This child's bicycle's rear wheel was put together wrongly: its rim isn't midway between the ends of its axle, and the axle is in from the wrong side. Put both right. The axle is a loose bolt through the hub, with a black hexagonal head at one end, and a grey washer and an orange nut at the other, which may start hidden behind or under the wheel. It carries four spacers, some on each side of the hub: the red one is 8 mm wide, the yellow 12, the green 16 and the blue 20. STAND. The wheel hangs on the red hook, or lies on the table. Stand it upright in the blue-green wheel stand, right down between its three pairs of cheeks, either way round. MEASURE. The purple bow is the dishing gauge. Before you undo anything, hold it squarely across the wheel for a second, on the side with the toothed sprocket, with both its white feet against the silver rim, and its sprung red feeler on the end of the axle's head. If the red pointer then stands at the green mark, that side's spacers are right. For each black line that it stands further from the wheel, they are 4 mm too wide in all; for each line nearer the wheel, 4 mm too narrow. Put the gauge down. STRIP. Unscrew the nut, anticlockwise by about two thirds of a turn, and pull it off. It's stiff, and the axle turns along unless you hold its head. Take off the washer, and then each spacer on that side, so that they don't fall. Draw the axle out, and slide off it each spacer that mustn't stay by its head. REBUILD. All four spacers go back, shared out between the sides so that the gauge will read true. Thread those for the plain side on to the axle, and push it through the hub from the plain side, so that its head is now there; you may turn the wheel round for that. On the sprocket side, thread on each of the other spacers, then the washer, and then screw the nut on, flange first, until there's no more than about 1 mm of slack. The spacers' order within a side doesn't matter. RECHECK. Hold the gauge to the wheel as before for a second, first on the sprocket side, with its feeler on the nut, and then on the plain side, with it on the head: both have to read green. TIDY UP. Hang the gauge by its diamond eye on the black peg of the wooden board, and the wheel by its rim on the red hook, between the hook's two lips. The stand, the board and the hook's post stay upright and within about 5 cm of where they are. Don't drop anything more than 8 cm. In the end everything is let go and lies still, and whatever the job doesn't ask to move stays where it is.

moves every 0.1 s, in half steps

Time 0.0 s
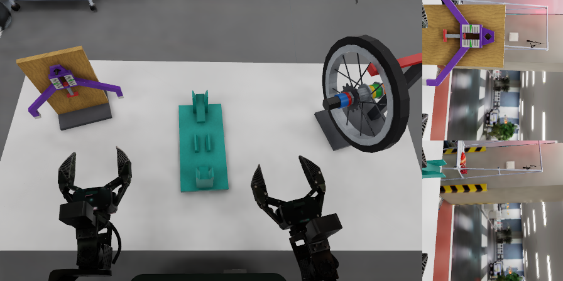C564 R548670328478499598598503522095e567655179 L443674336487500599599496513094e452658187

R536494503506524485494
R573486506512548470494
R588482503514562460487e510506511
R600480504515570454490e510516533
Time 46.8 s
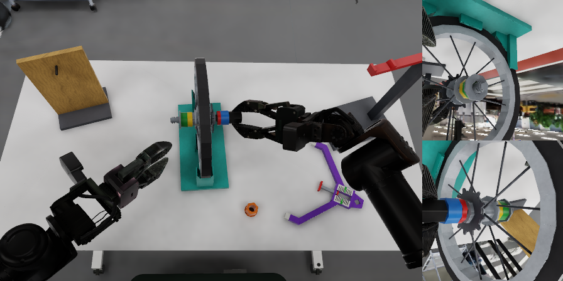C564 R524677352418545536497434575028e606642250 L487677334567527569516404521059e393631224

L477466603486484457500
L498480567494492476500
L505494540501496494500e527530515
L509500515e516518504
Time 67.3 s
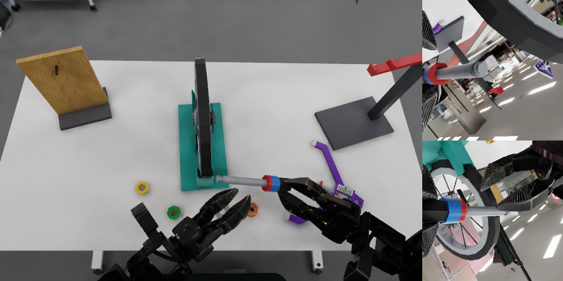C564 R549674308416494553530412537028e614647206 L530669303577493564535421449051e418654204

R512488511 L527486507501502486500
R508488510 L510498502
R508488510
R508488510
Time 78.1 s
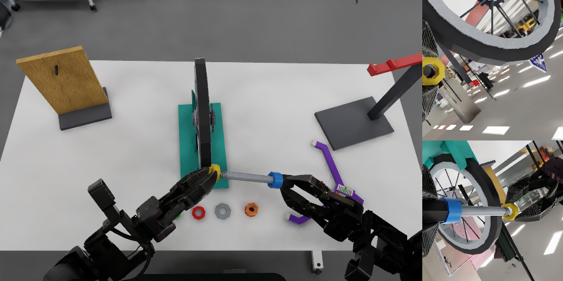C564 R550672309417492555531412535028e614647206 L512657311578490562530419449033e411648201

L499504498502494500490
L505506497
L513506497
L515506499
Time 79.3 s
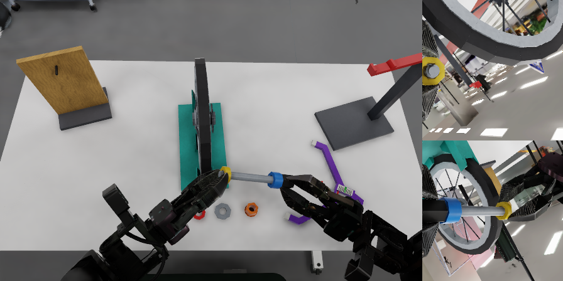C564 R550672309417492555531412535028e614647206 L517659310576490564531420449033e417652201

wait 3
L520506501
L541514502
L557520502
L564522501
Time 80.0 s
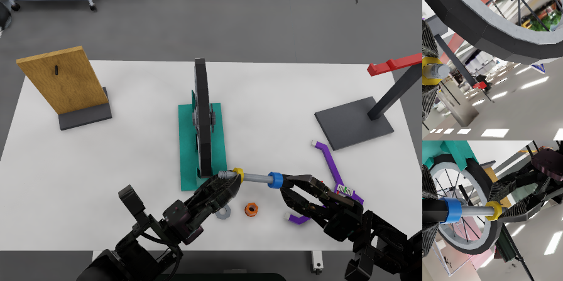C564 R550672309417492555531412535028e614647206 L526663311576490564532420449033e423656202

L565522502
L566522500
L558520500
L551518500
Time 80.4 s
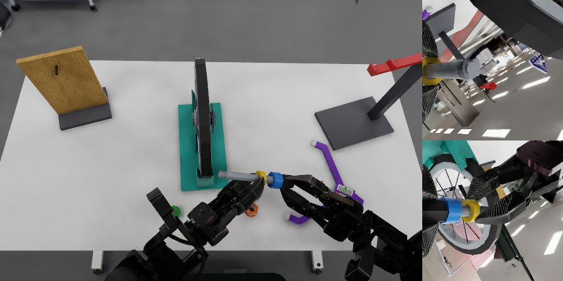C564 R550672309417492555531412535028e614647206 L538667311576490564532420449033e433660204

L533510502
L520506501
L508502502
hold
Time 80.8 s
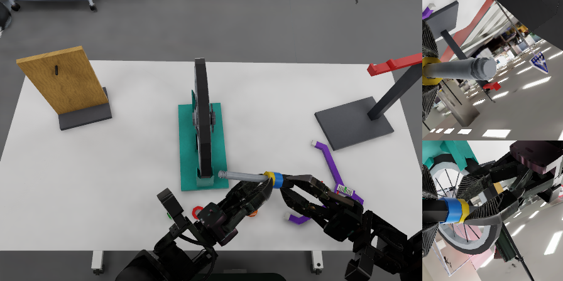C564 R550672309417492555531412535028e614647206 L542668311576490564531420449033e436661204

hold
hold
L498500500500500498517
L498500500500500498517
L498502500500500500515
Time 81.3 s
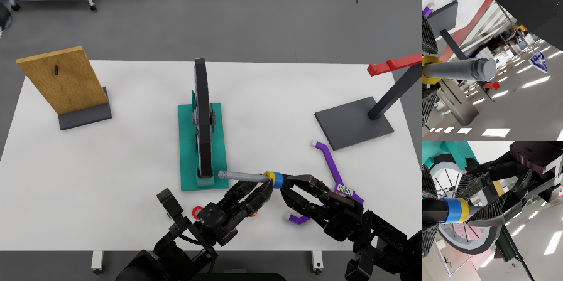C564 R550672309417492555531412535028e614647206 L542668311576489564531420449042e436661204

L498500500500500500507
L477502484
L456502469e454482476
R486480507498506518490 L445470482515490508500e456480471
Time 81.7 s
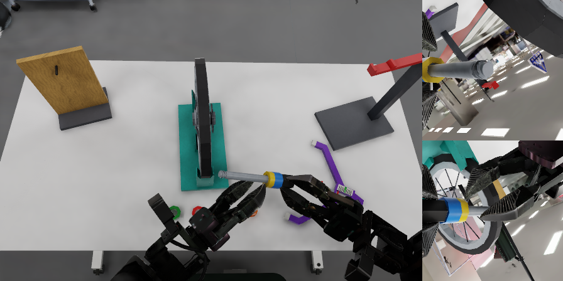C564 R550672309417492555531412535028e614647206 L537668308576489564531420449049e432659202

R471460516495512538490 L446432501529480515500
R454448518491514551490 L453400517539474518500
R450442519492516558490 L459394525543472519500
R446438518493516562490 L462388530543470517494
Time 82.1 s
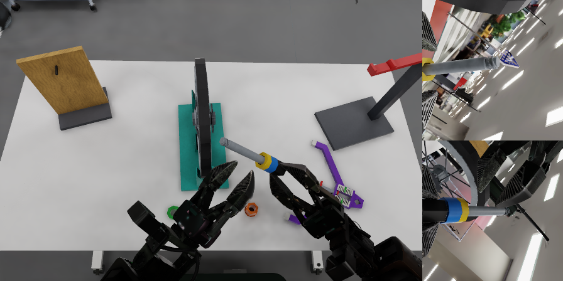C564 R543660314433465565566433533028e602654204 L527648312564479574554444437048e429658199

R444438519493516562490 L461388532543470517494
R446436520491516562490 L469410525534478514494
R446434520491516562490 L477434519524484510500
R455450514494512548490 L489468510511492505500
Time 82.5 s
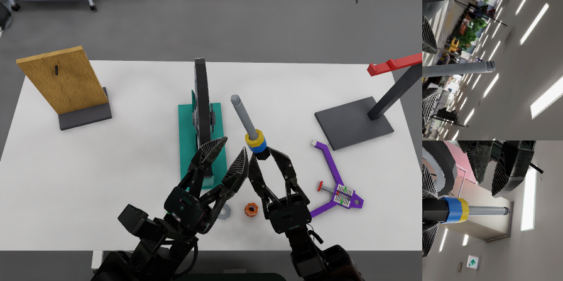C564 R533647319460446574591468526028e585660201 L521633317556469577567463436043e431658200

R467464508498508534490e468508506 L497488503
R486484505498506516490e502502509
R486492499
R494498499
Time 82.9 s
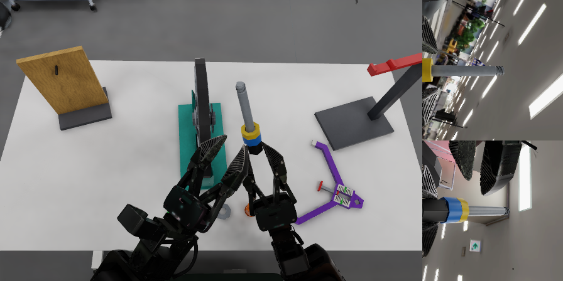C564 R531644320469443576595479523028e581661202 L521632317556469577568463436042e431659200

hold
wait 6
L510496511
L517492523
L523490532
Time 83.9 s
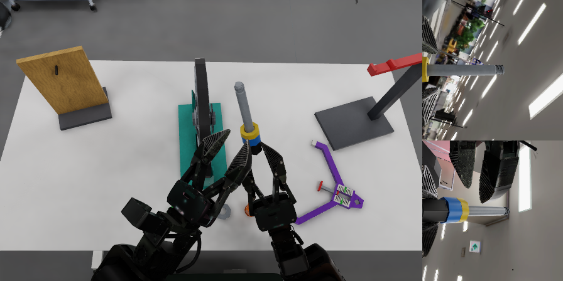C564 R530644320469443576595479523028e581661202 L523631320556469577568463436042e433660203

L526490535
L523492530
L518494521
L510500511500500500460e497502522
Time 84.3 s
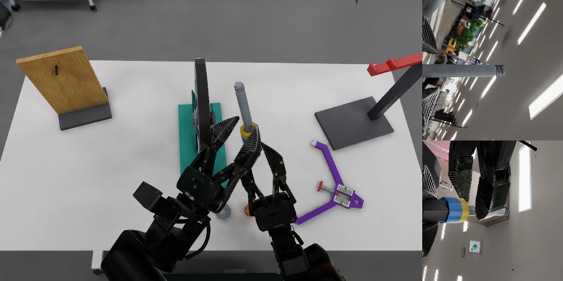C564 R530644320469443576595479523028e581661202 L527629325555468577568463436038e437662208

L503502503500500500460e490498514
L502504499501502502467
L500504498500500500484
L500504500500500500484
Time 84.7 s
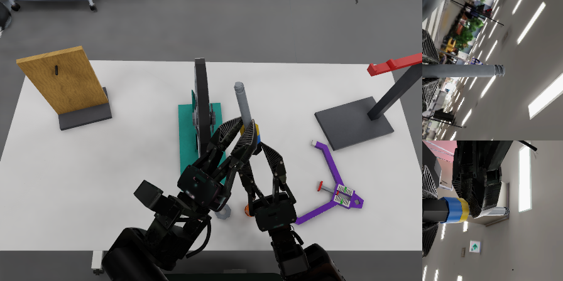C564 R530644320469443576595479523028e581661202 L527629325555468577568463436016e436662210

L500504500500500500484
L502504499
L502502499
L502502500
hold
R500500498500500500523
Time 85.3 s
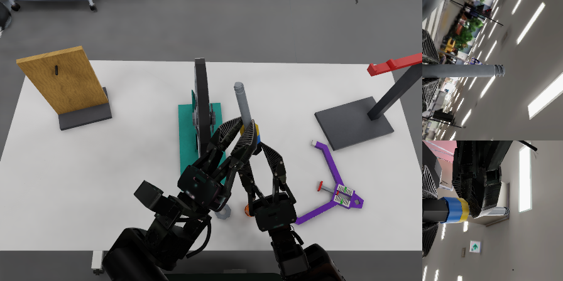C564 R530644320469443576595479523028e581661202 L527629325555468577568463436016e436662210

R500500498500500500523
R500500498500500500521e528496511
R502504500500500500510e534494514 L496494499
R505518479499498498500 L496494499e487498511
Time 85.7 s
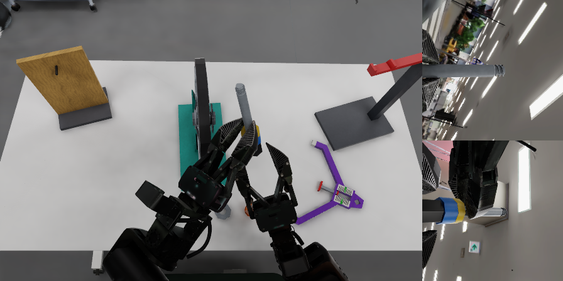C564 R531644319468443576595479523049e585660201 L527630325555468577568463436016e435661210

R518538459 L498494500e485496513
R512580458464498489500 L497462487505498512490
R501608469431494479500e584440393 L494428476507496522490
R497560468455494489500e565454429 L476412449519490550490
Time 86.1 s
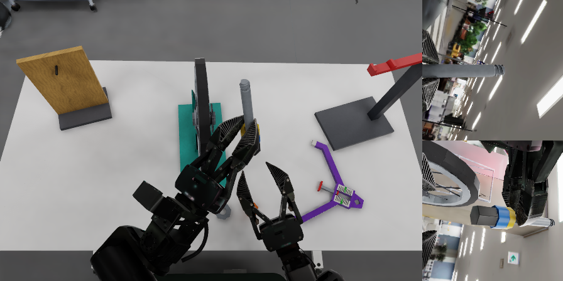C564 R532659313463468587592478531050e593655190 L526623322557474578574475437016e428659213

R495512478488496499500 L462422429527486575490
R499502496 L436478460527488575490
L414528499525488568490
L401576533519486564490
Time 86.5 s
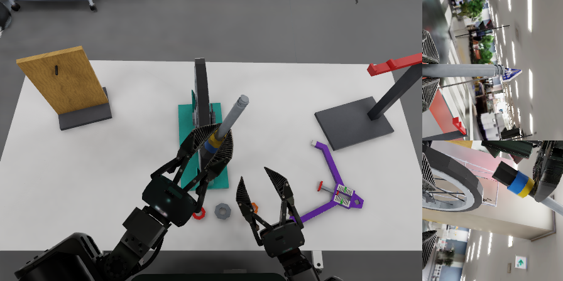C564 R532659312462470587592479533050e595653187 L513623317559491580579526445016e406645216

L402582538517488558490
L403590542517488558490
L403590542517488558490
L403590542515488557490
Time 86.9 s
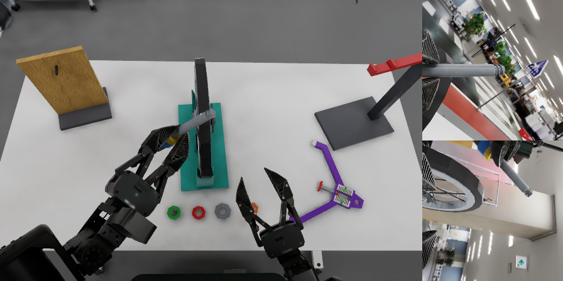C564 R532659312462470587592479533050e596653187 L496638325554502584568558455016e393631217

L403588544515488555490e470450505
R495546495464498489500 L408592547517488558490e485476509
R489588487432494477500 L413596553516486560490
R489552477452494486500 L449558531508492533490
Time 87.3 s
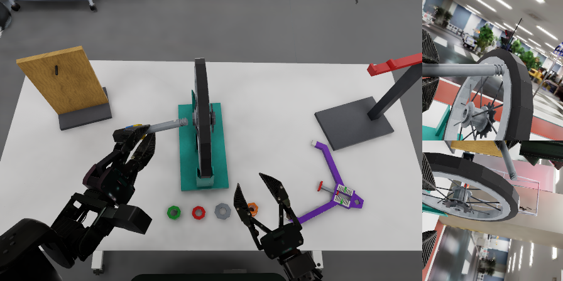C564 R530670311459499591590481540050e600648182 L476657335542513590539587469016e390626219

R490544481456494487500 L469558544510492533490
R495544488464496489500 L486536534510496527490
R493538488462496489500 L478562548508492535490
R495544488464496489500 L485534535510496525490
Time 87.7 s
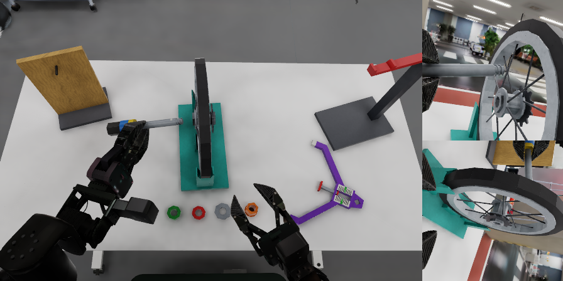C564 R529681308458527587587486547050e603646181 L472665342536515592521595477016e393631222

R493538494460496488500 L493554546509494529490
R495538495464496489500 L501528531509496521490
R491544496450494486500 L504548542508494527490
R493554494448496485500 L513528532507496520490
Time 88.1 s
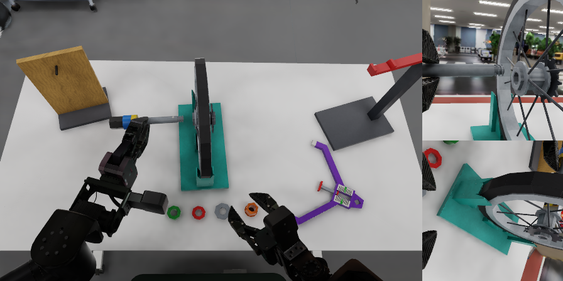C564 R528695304460561569584496554050e599652190 L471675350528516595503598483016e400639227

R491538502456496487500e436558610 L523518516501498506490
R493506513481498493500 L516496504
R495494513 L503496503
L500496502
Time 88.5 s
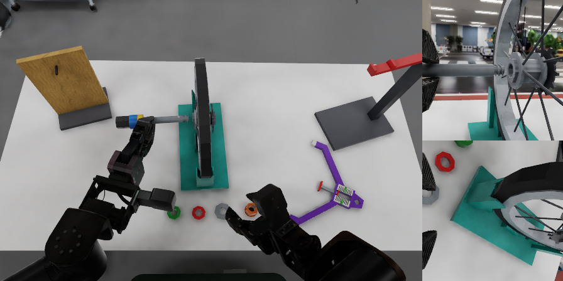C564 R527697305462571559583499555050e593658202 L474676351528517595502598482016e403642229

hold
hold
hold
hold
hold
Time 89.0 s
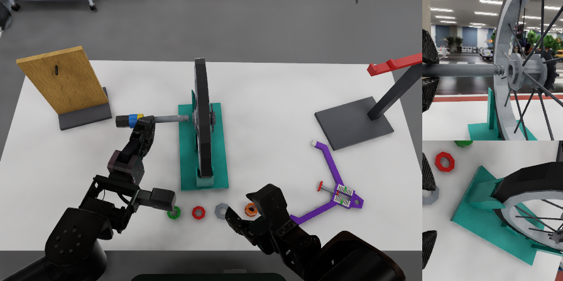C564 R527698305462571559583499555050e592658202 L474676352528516595501599483016e403642229

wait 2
L503500497
L508498492
L512498495
L517500496
L519500498
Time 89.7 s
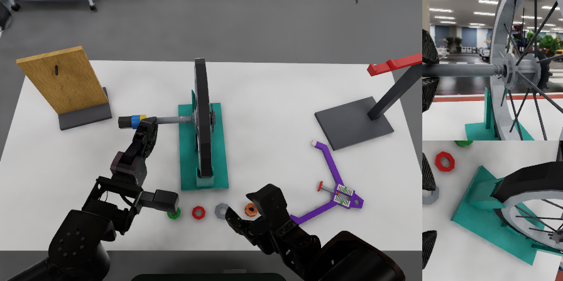C564 R527698305462571559583499555050e592658202 L476676351528516595501599483016e403642229

L516498500
L512500501
L512500501
L516500502
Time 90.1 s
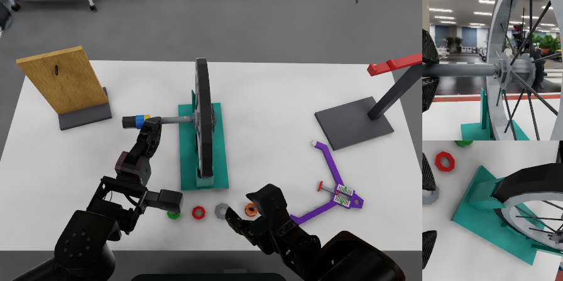C564 R527698305462571559583499555050e592658202 L478676351528516595501599483016e405644230

L518498502
L518498502
L516498502
L518498500
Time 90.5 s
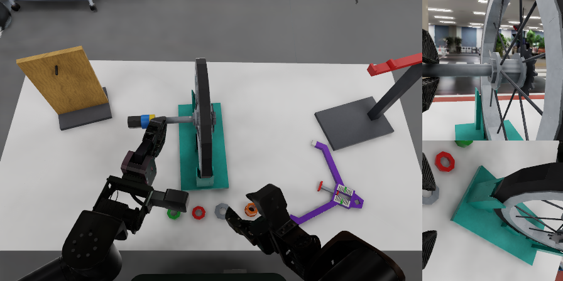C564 R527698305462571559583499555050e592658202 L481676351528516595501599483016e407645230

L518498500
L518498502
L518498502
L516498502
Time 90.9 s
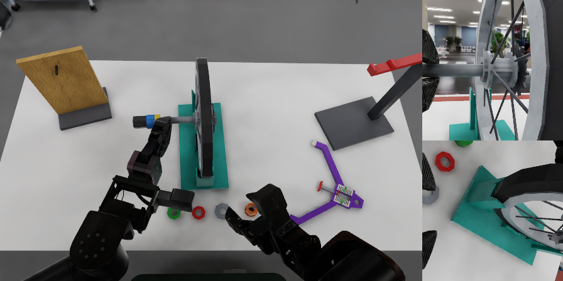C564 R527698305462571559583499555050e592658202 L485676351528516595501598483016e410647231

L516498502
L516498502
L516498502
L518498500
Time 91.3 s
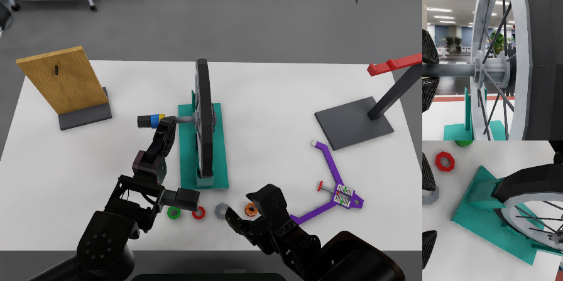C564 R527698305462571559583499555050e592658202 L487676352528516595501599483016e412648232

L518498500
L518498500
L520498501
L520498501
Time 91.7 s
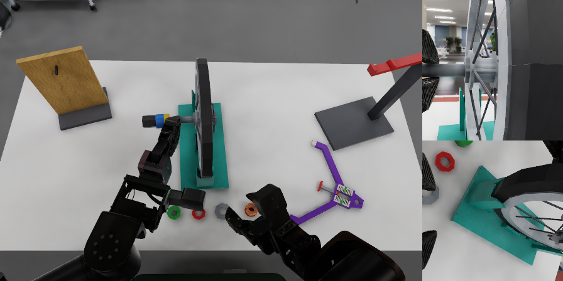C564 R527698305462571559583499555050e592658202 L490676352528516595501599483016e414650233

L520498501
L518498502
L518498502
L518498502
